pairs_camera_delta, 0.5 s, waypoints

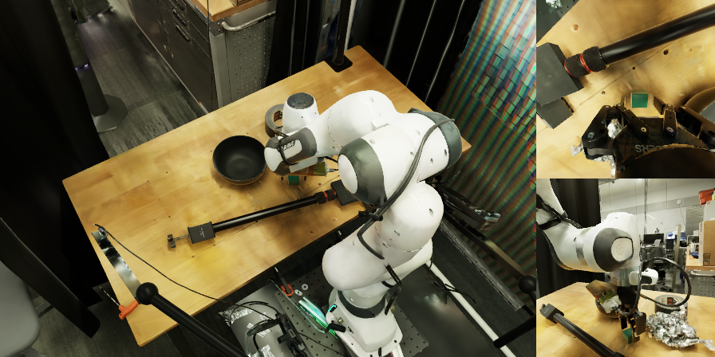R 79 -5 1436, -1 56 83, -100 -2 0, 62. Camera 1210, 0 -56 -83

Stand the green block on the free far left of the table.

position x=+0 y=+2 z=+1 rotation rx=+0.1 ry=+0.1 rz=-0.5 grip=-1
